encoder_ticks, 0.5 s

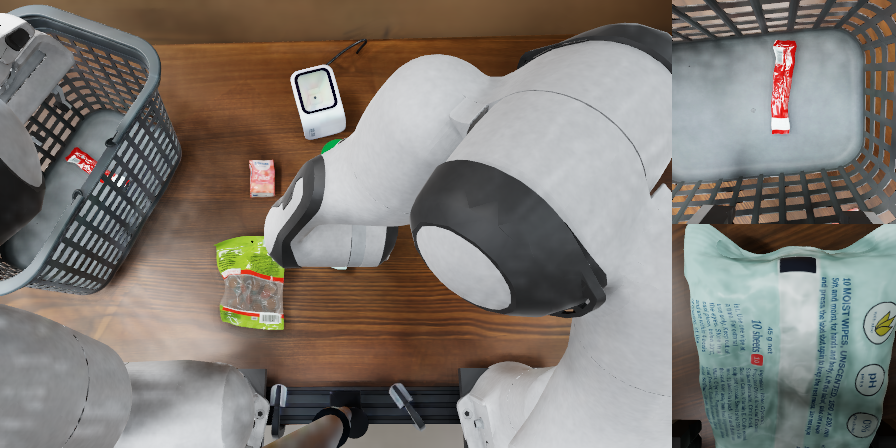R joints 36 28 11 -145 44 167 67, 284 49 27, -19 16 -97, -34 -94 -9, 78. L joints 2 7 30 -129 -14 122 27, 425 488 246, -9 -24 -97, 86 -50 4, 50. Camera 26 26 902, 32 2 -95, 0 -100 -2
2453,2362,2178,400,2553,3948,2808,78,2073,2124,2390,580,1887,3436,2352,50

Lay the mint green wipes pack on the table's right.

2536,2373,2092,427,2473,3890,2906,78,2065,2113,2398,581,1912,3417,2320,51
